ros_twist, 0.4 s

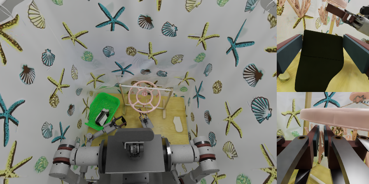R 417 -41 247, 84 44 30, 41 -90 17, 8. L 352 105 190, 53 -85 -7, -84 -53 11, 66. Camera -95 -10 1450, 50 -2 -86, -2 -100 1

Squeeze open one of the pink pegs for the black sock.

right_twist: {linear: {x: -0.009, y: -0.083, z: 0.016}, angular: {x: 0.18, y: 0.09, z: 0.15}}
right_gripper: {position: 0.000}
left_twist: {linear: {x: 0.000, y: 0.000, z: 0.000}, angular: {x: 0.00, y: 0.00, z: 0.00}}
left_gripper: {position: 0.061}
